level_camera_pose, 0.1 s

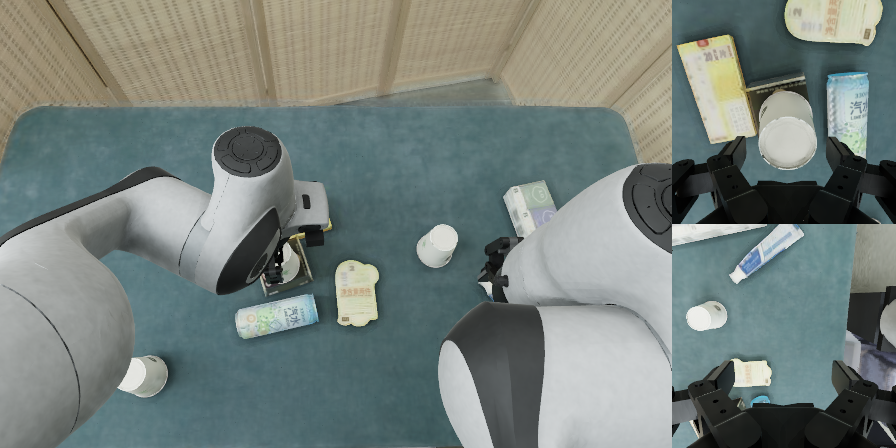R 204 556 93, 1 100 -1, 2 -1 -100, 85. L -92 736 230, -3 100 -2, 13 -1 -99, 72. Camera 870, 2 93 35, 100 -2 0
R551639273501600499502499400085 L477684307497600498513499401072

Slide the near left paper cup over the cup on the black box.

L473670303493600495527497404072
